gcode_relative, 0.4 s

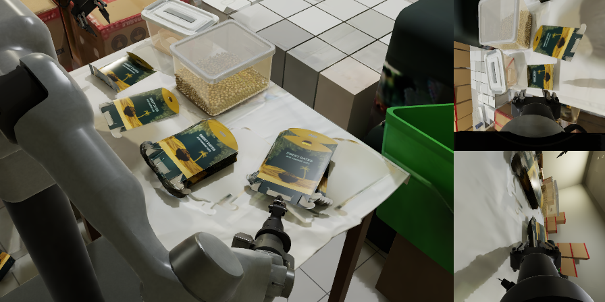R 467 -299 37, 72 58 -38, 36 15 92, 24. L 439 479 174, 38 5 -93, -92 -10 -38, 59. Camera -142 -837 1033, 45 54 -71, 77 -64 0

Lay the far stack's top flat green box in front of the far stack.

T1 G91 G1 X14.8 Y7.2 Z-1.5 A0.2 B-0.2 C-0.2 S23.3
T2 G91 G1 X0.0 Y0.0 Z0.0 A0.0 B0.0 C0.0 S59.2
